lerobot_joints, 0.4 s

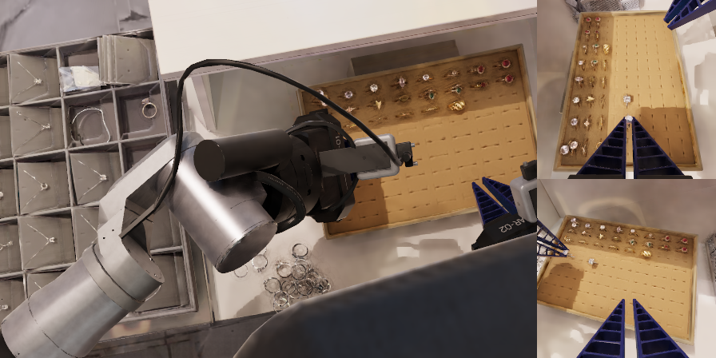R joints 49 -30 6 -140 -14 25 -85, 240 -269 104, 80 11 -58, 16 -99 4, 12. L joints -40 21 -52 -99 46 55 128, 315 -146 90, 12 -71 -70, -96 9 -27, 9. Camera 144 24 875, 22 -7 -97, -28 -96 0
{"right_j1.pos": 48.8, "right_j2.pos": -29.8, "right_j3.pos": 6.3, "right_j4.pos": -140.2, "right_j5.pos": -14.0, "right_j6.pos": 25.5, "right_j7.pos": -85.5, "right_grip.pos": 12, "left_j1.pos": -39.7, "left_j2.pos": 21.2, "left_j3.pos": -51.6, "left_j4.pos": -99.5, "left_j5.pos": 46.0, "left_j6.pos": 54.9, "left_j7.pos": 127.6, "left_grip.pos": 8}

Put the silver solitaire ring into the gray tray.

{"right_j1.pos": 48.8, "right_j2.pos": -29.8, "right_j3.pos": 6.3, "right_j4.pos": -140.2, "right_j5.pos": -14.0, "right_j6.pos": 25.5, "right_j7.pos": -85.5, "right_grip.pos": 11, "left_j1.pos": -37.0, "left_j2.pos": 28.5, "left_j3.pos": -45.5, "left_j4.pos": -105.9, "left_j5.pos": 52.6, "left_j6.pos": 58.1, "left_j7.pos": 122.9, "left_grip.pos": 0}
